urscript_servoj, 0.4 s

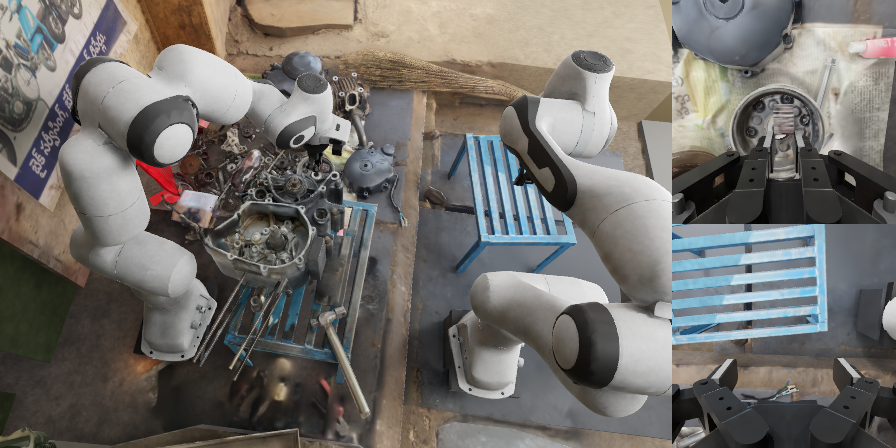R joints 1 -40 0 -153 1 112 45, 333 -391 318, 0 1 -100, -100 -1 0, 85. L joints -14 14 -22 -135 9 148 8, 413 90 108, 0 -1 -100, -100 10 0, 16. Camera -282 -17 1219, 42 3 -91, 11 -99 2
servoj([0.0169, -0.6971, 0.0069, -2.6662, 0.0126, 1.9627, 0.7897]) # right
rq_move(0) # right
servoj([-0.2513, 0.2505, -0.3756, -2.3484, 0.1521, 2.5842, 0.1355]) # left
rq_move(206) # left

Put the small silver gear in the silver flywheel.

servoj([-0.2715, 0.2911, -0.3602, -2.3054, 0.1823, 2.5692, 0.1356]) # left
rq_move(255) # left
